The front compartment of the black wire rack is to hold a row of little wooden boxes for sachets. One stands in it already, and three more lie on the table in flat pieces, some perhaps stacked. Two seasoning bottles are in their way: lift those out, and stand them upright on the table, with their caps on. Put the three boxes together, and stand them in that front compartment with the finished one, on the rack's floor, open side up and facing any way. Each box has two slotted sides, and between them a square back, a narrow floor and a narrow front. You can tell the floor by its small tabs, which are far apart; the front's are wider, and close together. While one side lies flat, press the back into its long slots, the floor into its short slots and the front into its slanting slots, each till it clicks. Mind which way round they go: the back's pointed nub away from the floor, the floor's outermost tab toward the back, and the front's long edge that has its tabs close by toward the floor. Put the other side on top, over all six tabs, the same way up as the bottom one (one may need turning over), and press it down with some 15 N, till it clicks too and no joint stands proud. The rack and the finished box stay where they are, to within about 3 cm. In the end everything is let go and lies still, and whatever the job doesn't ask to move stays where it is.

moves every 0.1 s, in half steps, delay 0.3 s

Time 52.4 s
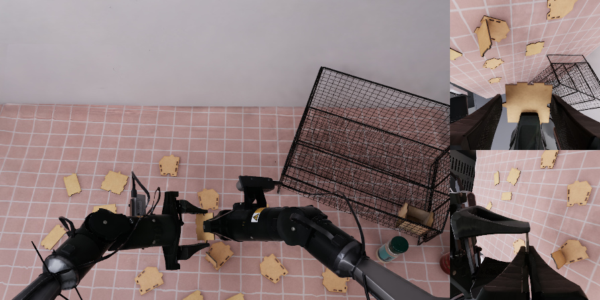C562 R494692311434572520575562524002 L493695310574563523496470595057

hold
hold
hold
hold
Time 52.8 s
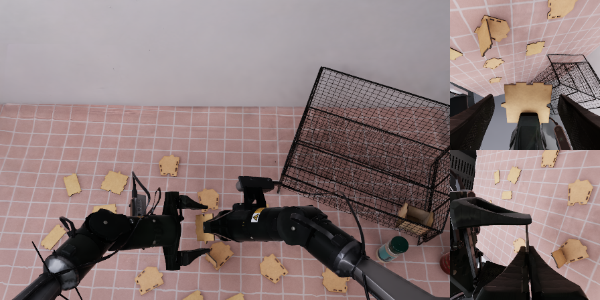C562 R494692310434572519575562525002 L493695310574563523496470595077

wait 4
R504498497511488493499 L490490499
R507496493520472486499 L478482495
R512496485537444474499 L450472484500496500500
R519496480549422464499 L424466475502490502500
R523502477553408458499 L400478464506476503500
R525508477554404454499 L386490456510464501500
R527516477550402454499 L402502462510464501500
R527522477548400453499 L423504471510470501500
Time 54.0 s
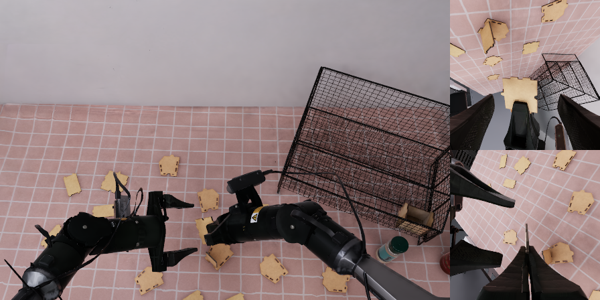C562 R496690308439578513566541562002 L482688307573562530488468594077

R525528475542396453499 L456506483506482503500
R525530475538396452499 L479506489502492502500
R525532477532398453499 L493506495
R527534479526402453499 L497506496
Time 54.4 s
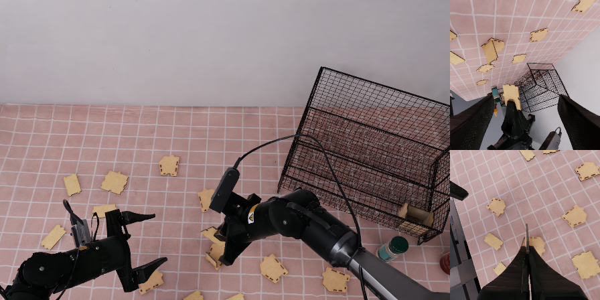C562 R500692305452588507534511593002 L469688303566559546472463588077

R527540479522400452499 L496506498
R529544479518396450499 L496506498
R524552485513408455499 L496506498
R519558492511420461499 L498504498
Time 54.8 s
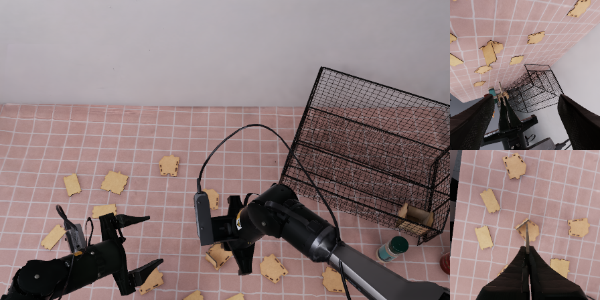C562 R503698302476597501472492596002 L468688302565559548470462588077

R505568505505450474499
R494574515502474484499
R490564519501490492499
R487552521
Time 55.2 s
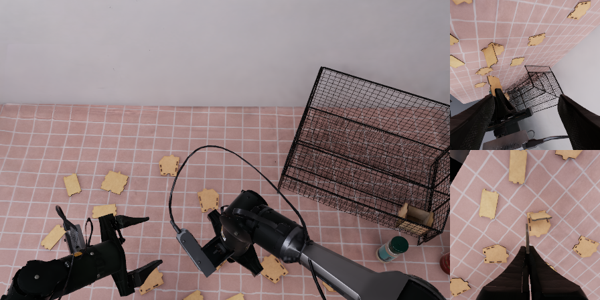C562 R505707300496600500432497573002 L468688302565559547470462588077

R492530513
R497514508
R500504504
R502502502
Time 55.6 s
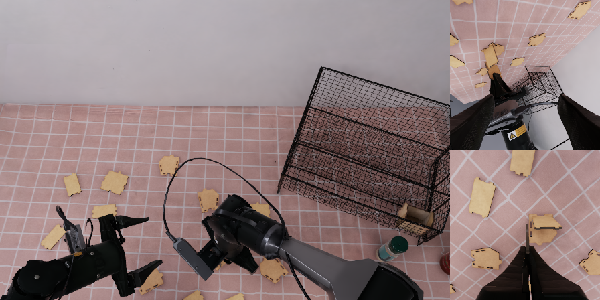C562 R504716302500600499430501571002 L468688302565560547470463588077

R504502502
R502504502
hold
hold
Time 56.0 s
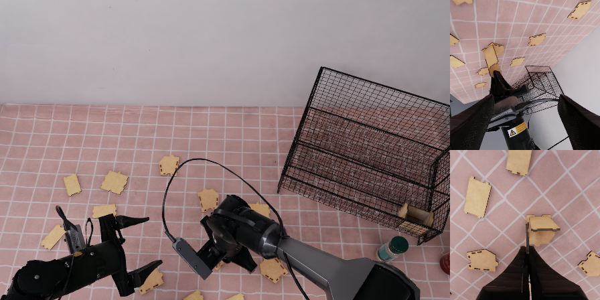C562 R504717302500600500429500571002 L468688302565560547470463588077

hold
hold
R498500498498500500499
R495500495
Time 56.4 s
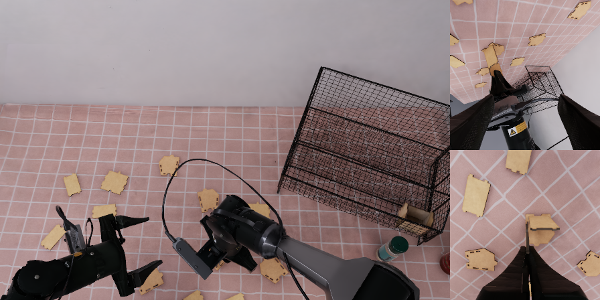C562 R504717303500600500429500570002 L468688302565560547470463588077

R493504495496500500499
R489508495
R488512497
R488516499
R490514499
R492514499
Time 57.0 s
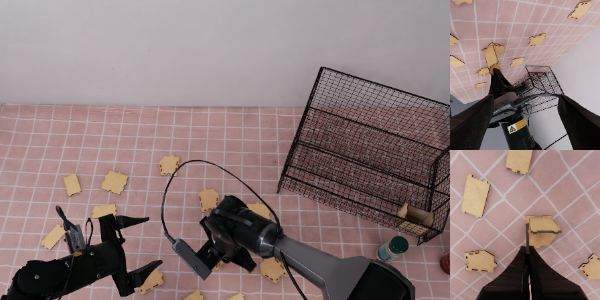C562 R503719302501600499428502570002 L468688302565560547470463588077

R494510497
R497510496
R497506496
R497504496
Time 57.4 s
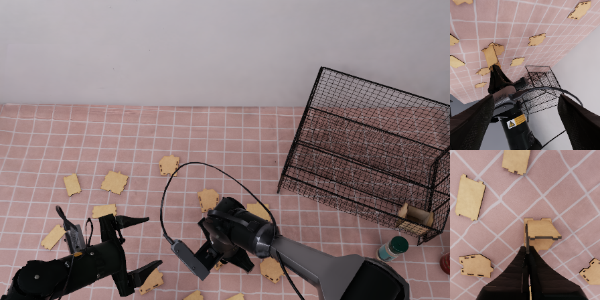C562 R502721303501600499428501570002 L468688302565560547470463588077

R497504496
R497504496
R497504496
R497504496
R498504496
R498504496
R498502496
R498502496
R498502496
R498502498
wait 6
R500496498
R502490500
R504482497
R507474495
R509472491
R509470489502500498499
R513470495
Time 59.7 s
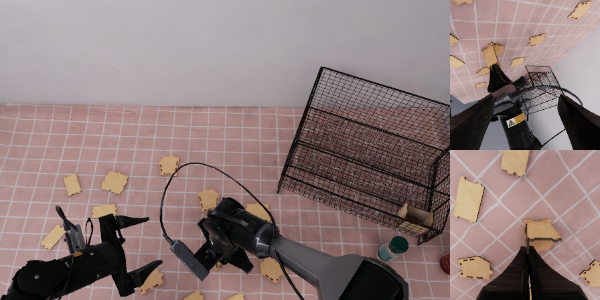C562 R502721302500600499429501570002 L468688302565560547470463588077

R514470504
R513472508
R513472508
R511478509
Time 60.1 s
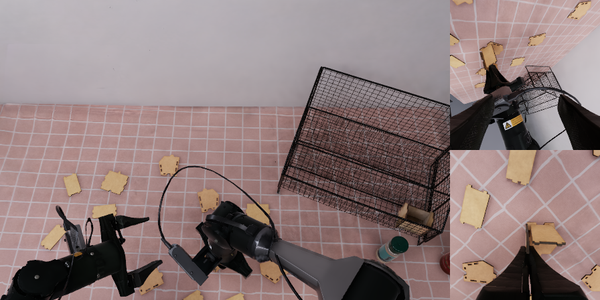C562 R501721300500600498428501570002 L468688302565560547470463588077

R507486509
R503492506
R499494506
R498496504
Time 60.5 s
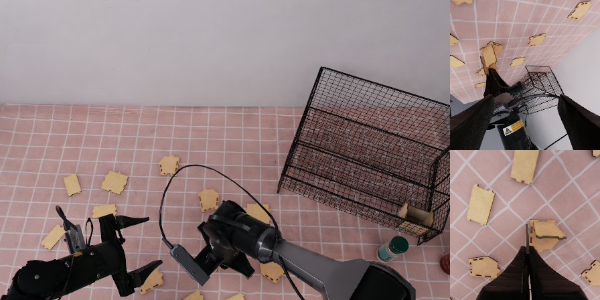C562 R503718300501600498428502570002 L468688302565560547470463588077

R498498504
hold
hold
hold
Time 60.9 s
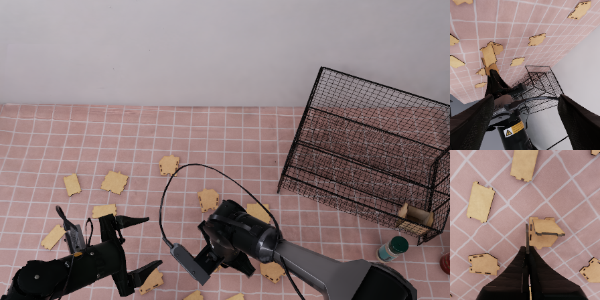C562 R503718300500600499428501570002 L468688302565560547470463588077

hold
R500500500
R498498500498502500499
R494498501496504500499
R492496499496506500499
R494504499496506500499
R496514498494506499499
R496526498494504499499
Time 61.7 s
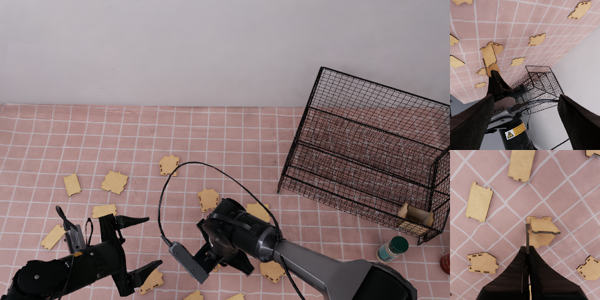C562 R502716301500600500429500570002 L468688302565560547470463588077

R496532498
R496532498
R496532498
R496528498
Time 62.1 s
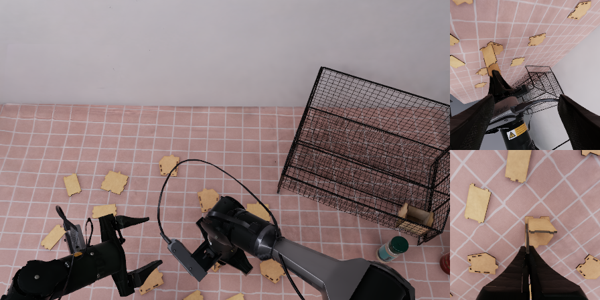C562 R501717301500600498430502571002 L468688302565560547470463588077

R498526496
R498522496
R500520496
R500518496
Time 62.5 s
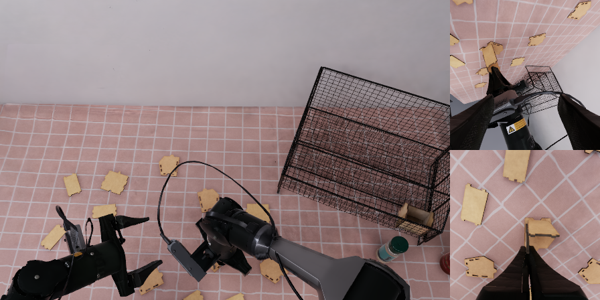C562 R501719301500600498430501571002 L468688302565560547470463588077

R501518494
R501516494
R499516494
R498514496
R500508498
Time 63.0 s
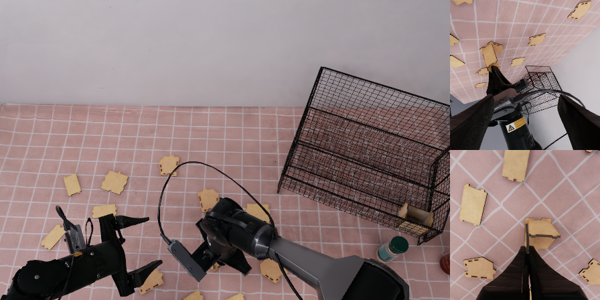C562 R501720301500600498430502572002 L468688302565560547470463588077

hold
hold
hold
R500506502502502500499
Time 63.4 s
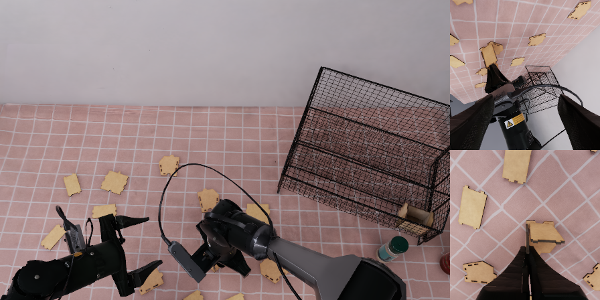C562 R501721301500600497431502572002 L468688302565560547470463588077

R502514502500504498499
R506532501498504496499
R512548497497504492499
R519572492494504487499
R526596487490502483499
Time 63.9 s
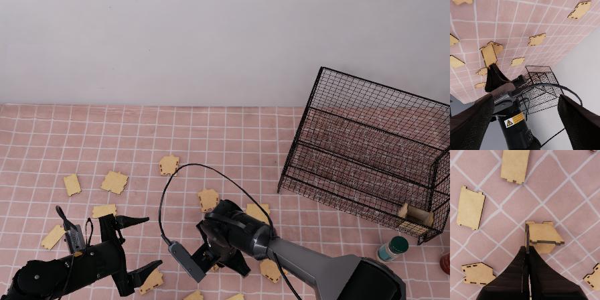C562 R501722301500600497432502573002 L468688302565560547470463588077

R530602486488502482499
R530602486488502484499
R532602486488500484499
R534606484486500484499
R534608482486500482499
R535610480488500480499
R535612480490500479499
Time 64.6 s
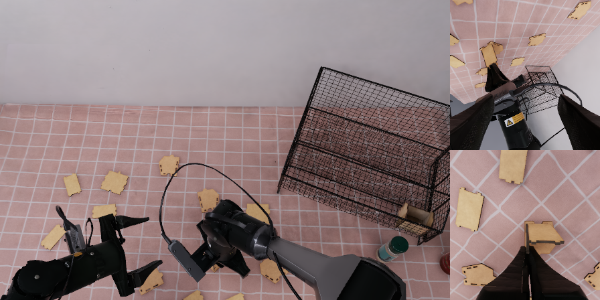C562 R501722301499600497433502574002 L468688302565560547470463588077

R535612478491500475499
R529600477493500477499
R524586481494498479499
R515542490497498490499
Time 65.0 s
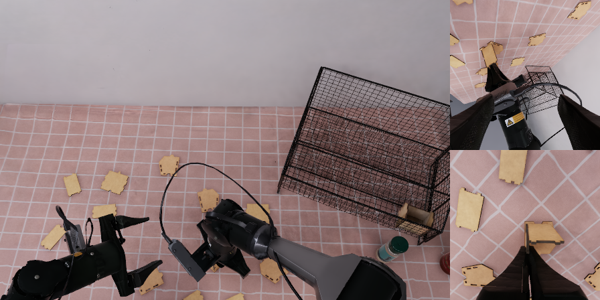C562 R501722301499600497433502574002 L468688302565560547470463588077

R504498498498498498499
R502488500498496500499
R504486497496492500499
R502490498498492500499
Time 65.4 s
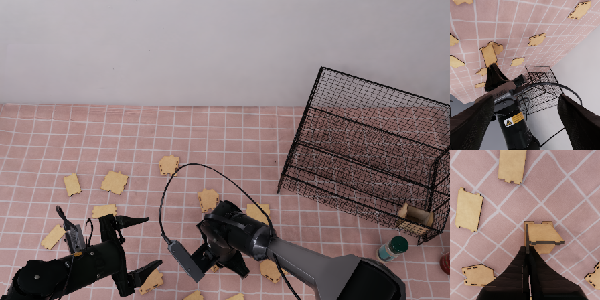C562 R501722301500600498433502574002 L468688302565560547470463588077

R502492496498494498499
R502492496
R502492496
R500494498
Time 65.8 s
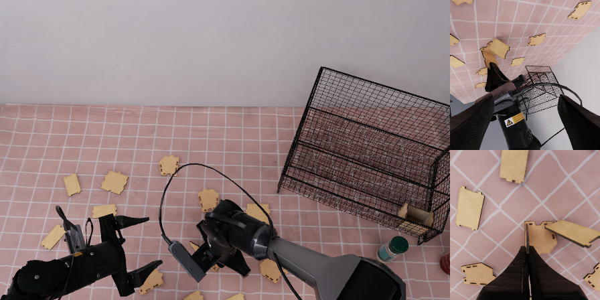C562 R501722301500600497431502573002 L468688302565560547470463588077

R500494498
R500494498
hold
hold
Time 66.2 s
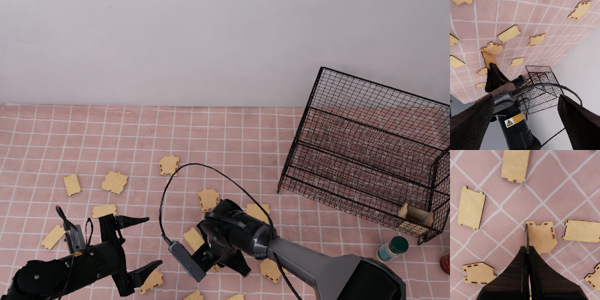C562 R501721301500600497431503573002 L468688302565560547470463588077

hold
hold
R509472511505504507499 L507514493506518515473
R515444524508508513499 L512526485511534527473
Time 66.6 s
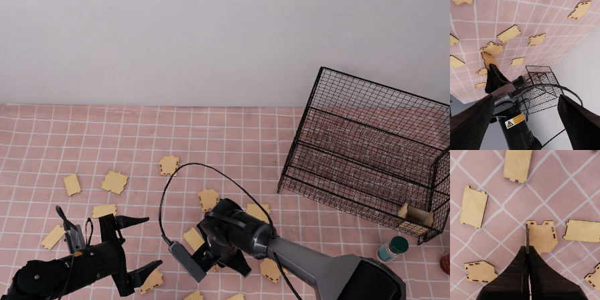C562 R501721301501600496431503572002 L468688302565560547470463588077

R529398542519514523499 L519544476519562547485
R544366556525522529499 L523554473523578557500
R544374550525522527499 L526562469529594564500
R539394541521518523499 L526566469530602564500
